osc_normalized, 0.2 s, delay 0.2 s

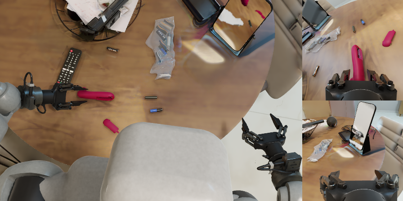R 298 -316 186, 79 25 -56, 28 -96 -3, 89. L 340 255 31, 29 -74 -60, -89 2 -45, 45. Camera 24 -21 1345, 24 3 -97, 12 -99 0

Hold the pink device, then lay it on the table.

[0.052, 0.041, -0.015, -0.100, 0.004, 0.073, -0.09, -0.004, -0.004, -0.003, -0.012, -0.002, -0.004, 0.99]
